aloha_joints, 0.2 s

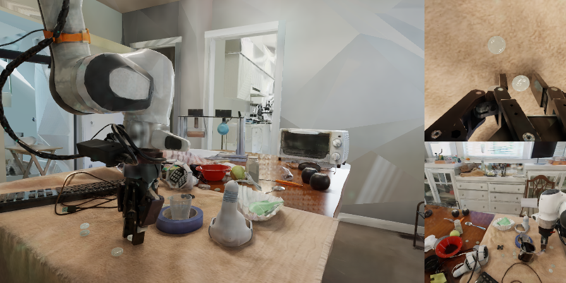R joints -7 8 10 -156 -6 157 4, 359 28 18, -13 -1 -99, -7 100 -1, 30. Camera 176 -395 244, 67 74 -9, 75 -67 3
[-0.122, 0.135, 0.173, -2.730, -0.112, 2.738, 0.077, 0.36]

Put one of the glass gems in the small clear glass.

[-0.121, 0.141, 0.174, -2.740, -0.103, 2.752, 0.065, 0.00]
